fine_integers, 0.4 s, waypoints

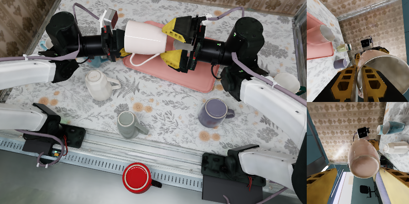R 228 -28 291, 2 100 1, 1 1 -100, 89. L 251 57 247, 30 -95 -1, -22 -8 97, 7. Camera -119 -67 701, 40 8 -91, 20 -98 0
22781,-2833,29105,-15601,80,-187,8861,25072,5748,24670,15933,566,4153,714

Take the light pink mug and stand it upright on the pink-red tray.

22237,-5292,28668,-15758,194,191,8948,27374,7404,23569,18500,-1733,5392,12
